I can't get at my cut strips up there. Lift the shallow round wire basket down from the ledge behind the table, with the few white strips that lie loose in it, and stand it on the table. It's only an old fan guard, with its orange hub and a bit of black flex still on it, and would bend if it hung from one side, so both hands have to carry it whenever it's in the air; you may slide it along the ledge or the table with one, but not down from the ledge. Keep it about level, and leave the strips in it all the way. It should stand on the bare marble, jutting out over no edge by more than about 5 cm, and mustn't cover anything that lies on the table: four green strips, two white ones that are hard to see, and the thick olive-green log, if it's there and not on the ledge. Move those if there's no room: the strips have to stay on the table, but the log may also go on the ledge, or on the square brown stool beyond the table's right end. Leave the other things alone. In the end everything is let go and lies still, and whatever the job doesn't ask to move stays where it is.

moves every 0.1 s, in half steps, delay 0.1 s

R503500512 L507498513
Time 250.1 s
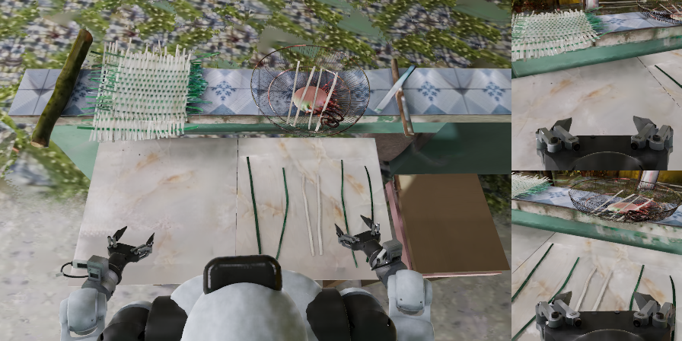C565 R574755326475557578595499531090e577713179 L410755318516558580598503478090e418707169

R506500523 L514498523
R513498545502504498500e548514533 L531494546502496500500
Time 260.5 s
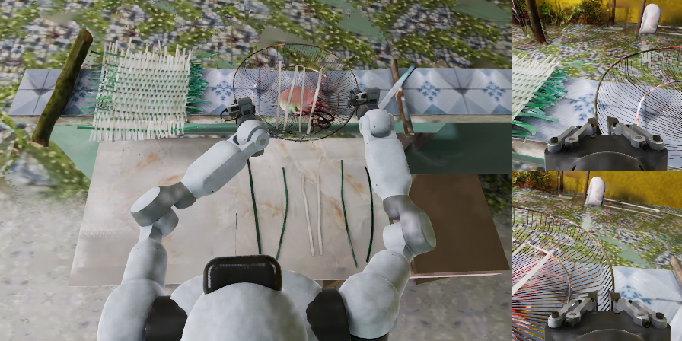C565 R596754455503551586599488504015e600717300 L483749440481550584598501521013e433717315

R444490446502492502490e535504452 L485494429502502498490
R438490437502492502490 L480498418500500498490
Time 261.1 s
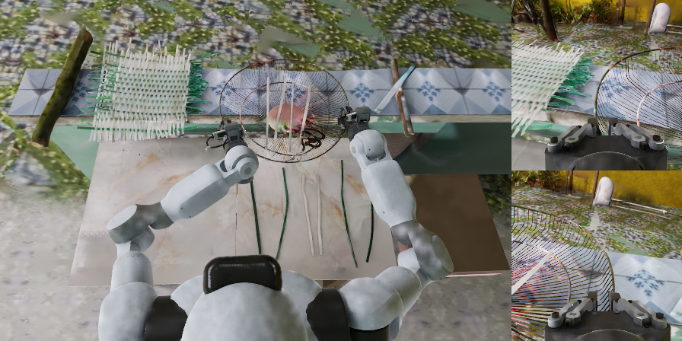C565 R583754434499551586599488508016e610720283 L471748414477550584597501525013e415725303

R426492415502490502490 L469500394500498496490
R424492414502490502490 L467500395
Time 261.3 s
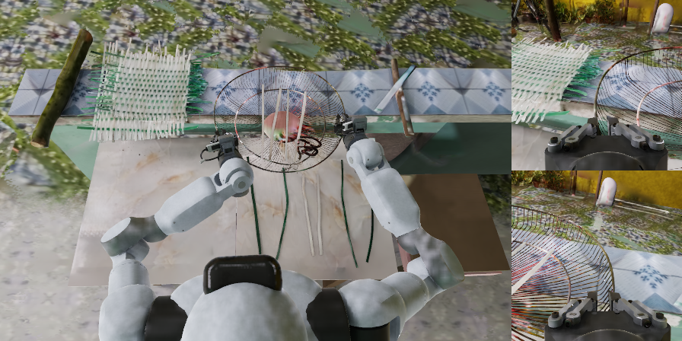C565 R578754425498551586599488509016e614719277 L467748404476550583596501527013e410729295

R422490414502490502490e527484456 L465498397500500498490
R422490416502492502490e529476462 L467496399500500498490e520588363
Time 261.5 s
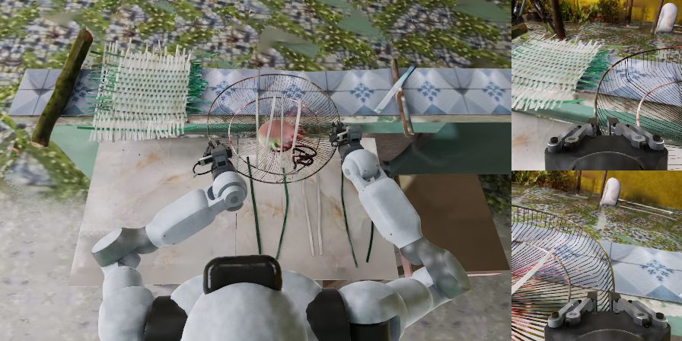C565 R572754417497550586599488511016e616718271 L461748394475549583596502528013e406733287

R418498414500490502490 L463510393496498494490
R414500416500488504490 L459508397498498494490
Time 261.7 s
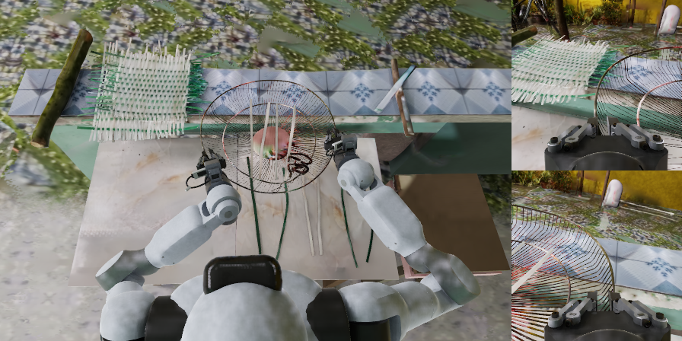C565 R569753411496550587599487512016e619716268 L458747386474548583596502529013e408740276

R411496420500490504490 L457506401498498496490
R409496421500490504490 L455506403498498498490e470506392
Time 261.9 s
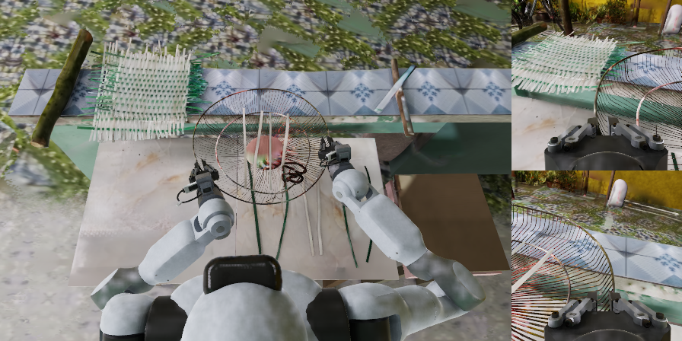C565 R561754401494550586598487514016e620716264 L451748373472549583595501532013e405743262

R405498423500488504490e507494488 L451510406498498498490
R403502425500488504490e502498496 L448512410498498498490
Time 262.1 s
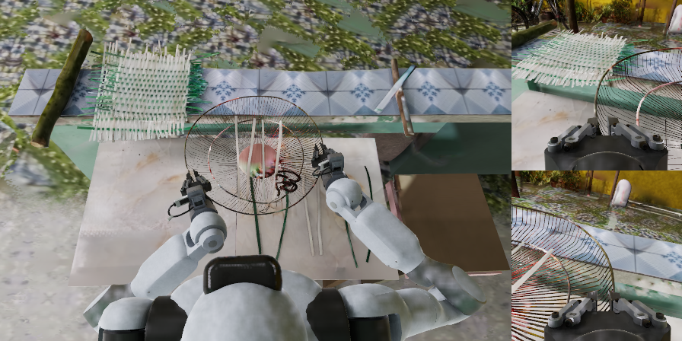C565 R554754393493550586598487516016e621716262 L445748364470549582594501534013e401743251

R399502429500490504490 L442512416498498498490e450466384
R393504430500490504490 L438512419e453454374
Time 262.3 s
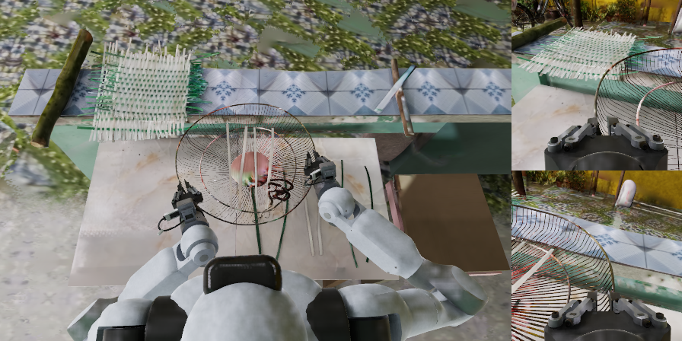C565 R547755387491550586597487518016e620716261 L438749355469549581593501536013e395740241

R386508436500488506490 L431518421498498498490
R386510442500488506490e467540518 L431518429
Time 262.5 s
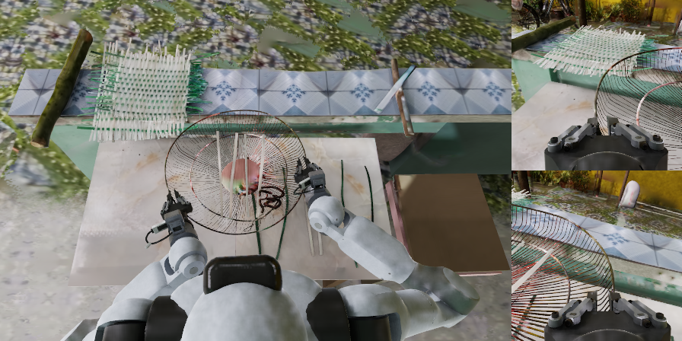C565 R538756381490550586597486520016e618720261 L430750347467549581593501537013e389734229

R381512451500490506490e456546529 L426520441498498498490e447406400
R376512461500490504490 L422520446e461404405
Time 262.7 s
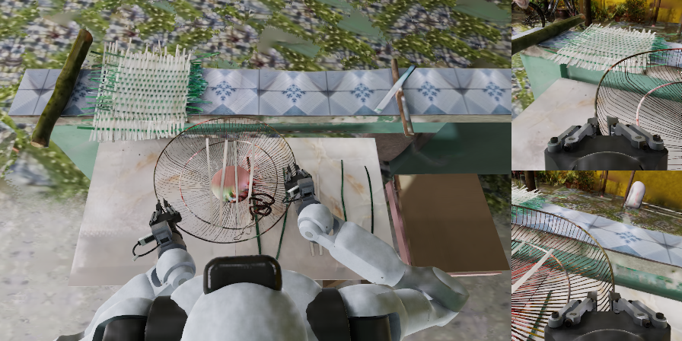C565 R529758376488550586597486521016e614724263 L421752340466549580592500539013e382724219

R372514469498488506490 L417522454498498498490
R371518475498488506490 L416524462498498500490
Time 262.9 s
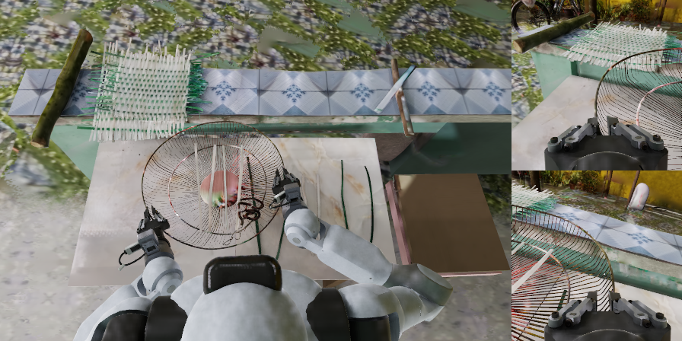C565 R519759373487550586596486523016e608730266 L412754335465549580591500541013e378714210

R375524481500488506490 L420530468498498500490
R375532481498488506490e434532547 L422536468496496500490
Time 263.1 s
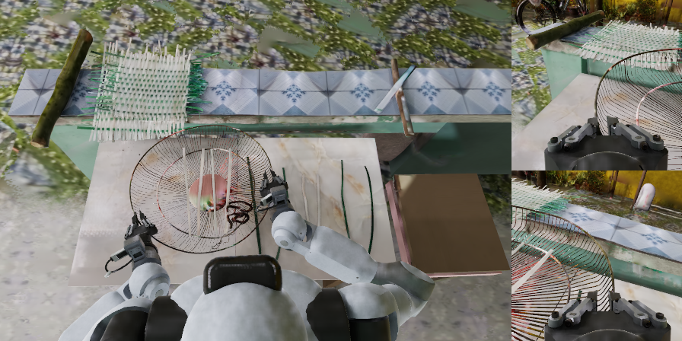C565 R508761372485550586596486525016e601735269 L403756332463549579590500543013e373703205

R383548482498488504490e440524548 L428550473e507452454
R387556484498488504490 L431558477500498500490e517474457
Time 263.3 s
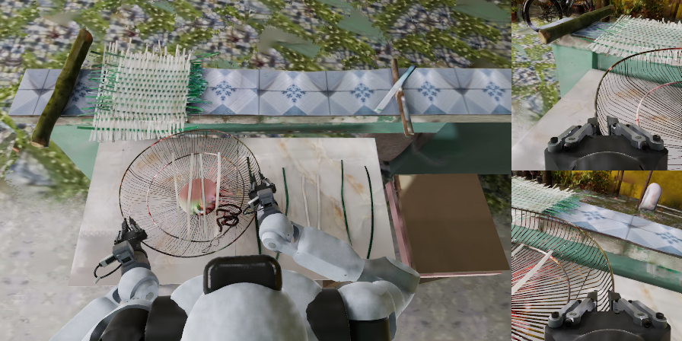C565 R499765372483549585595487527016e595739273 L394760328461550577589500545013e372696201

R401574479496490504490 L443572480
R415578480498492504490 L453576491
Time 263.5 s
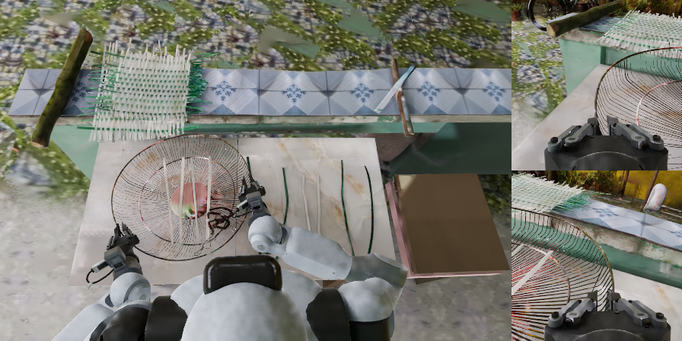C565 R490772372481549585595487529016e589741275 L386767326460550577588500547013e374694197

R439576482498492504490 L468576494
R457572485496494504490 L480570495
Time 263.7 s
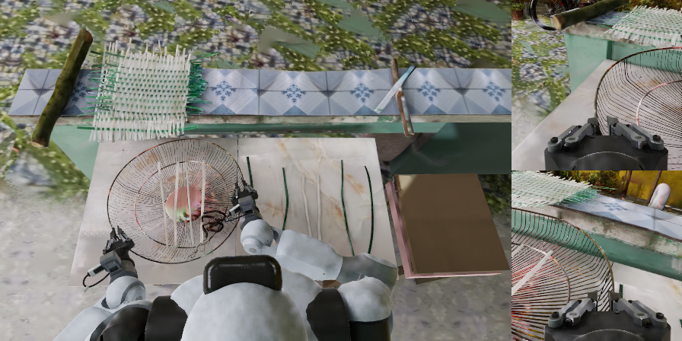C565 R485779371480549585595487530015e585743276 L381775325459550576588500547013e375694197

R471556490498496502490 L490556499
R478546492 L492546499e514528495
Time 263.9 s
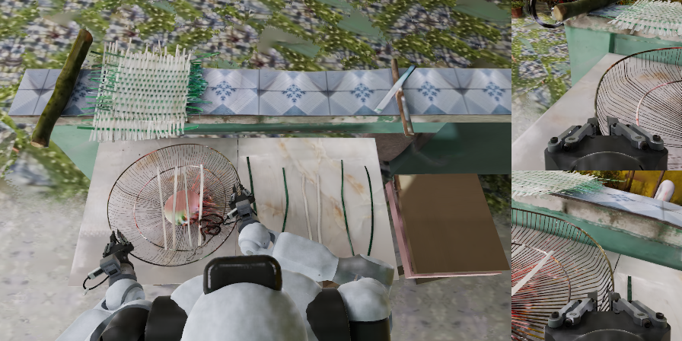C565 R483785370479550584594488531015e583744275 L379780324460550576588500547014e375696197

R484532495 L494534502e515522493
R490524497 L494526500
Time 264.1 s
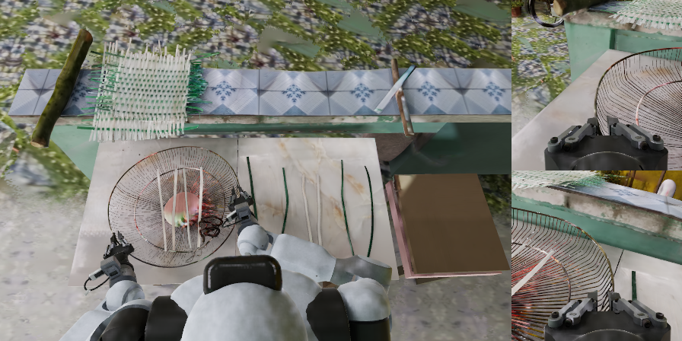C565 R481791370479550584594488531015e582745275 L378786324460550577589500546014e377699197

R490514499 L496516502
R492510499 L498512502
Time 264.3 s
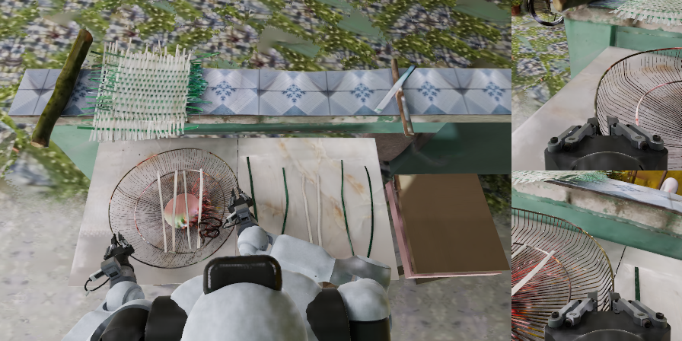C565 R481793370478550584594488532015e582745275 L377788324460550577589500546014e378700196

R494502500 L500504502
R494498500
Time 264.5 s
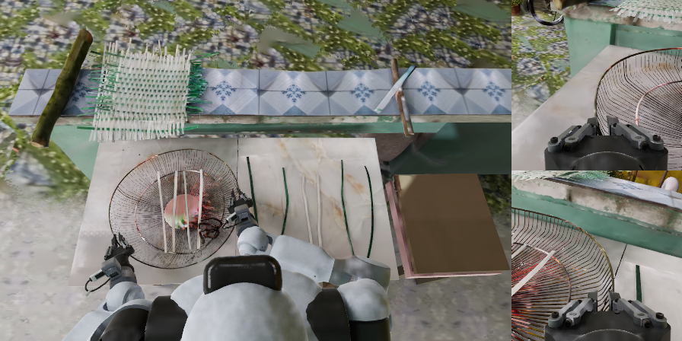C565 R481794370478550584594488532015e582745275 L377789324460550577589500546014e378701196

R494496502
R494496502
R494496500
R494496500
R494496500
R494496500
R494502500 L500504500
R494506500 L500510500
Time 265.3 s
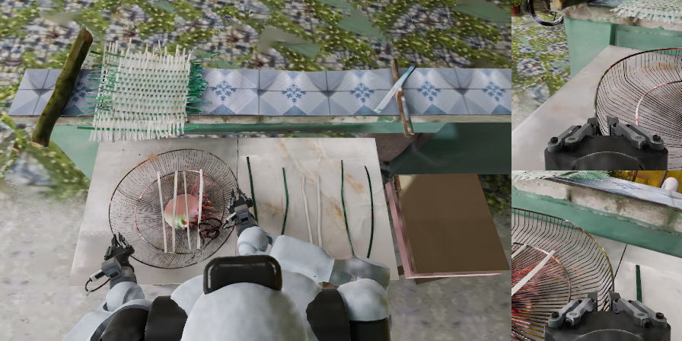C565 R481794370478550584594488532015e582745275 L377789324460550577589500546014e378701197

R496506500500498502534 L502510500500500500535
R496504498498498502534 L502508498498500500535
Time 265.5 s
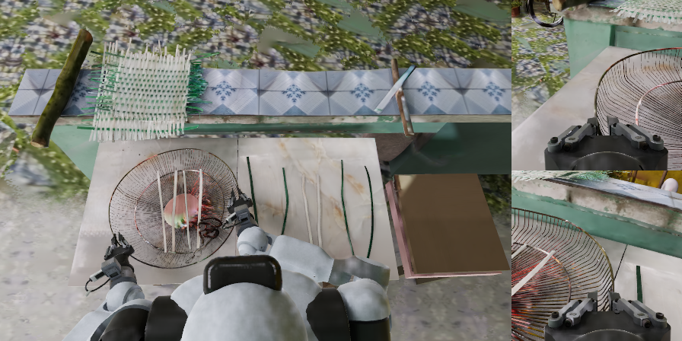C565 R480795370478549584594488532017e581745275 L377789324461549578589500545017e378702197

R500504498498500500527 L500506496498498500528
R506502500500502498509 L494504496498498500509
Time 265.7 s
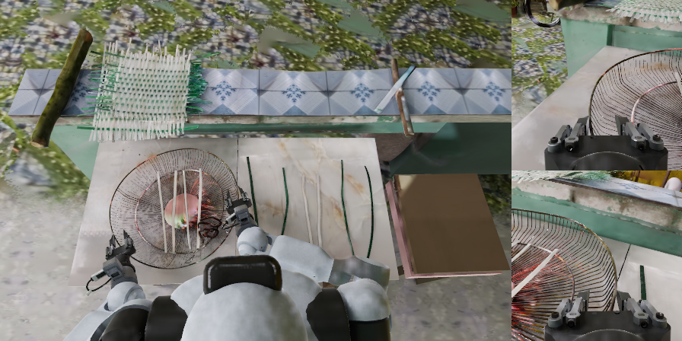C565 R479795369476550583594489533039e581745275 L378790324462550578590499545039e378702197

R506502502 L492506493
R504502500 L491506491
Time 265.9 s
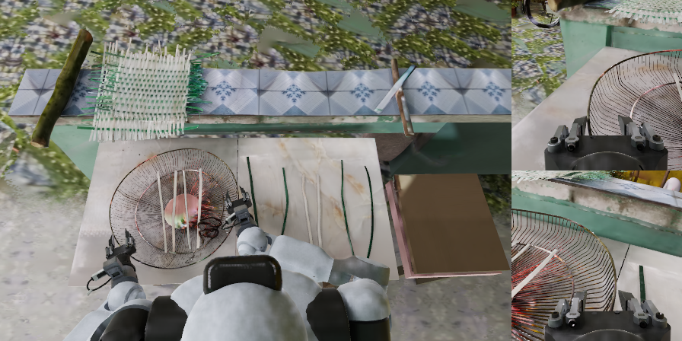C565 R479795370477550584594489533047e581745275 L379789325462549578590499544047e378702197

R504502500 L492504495
L494504496
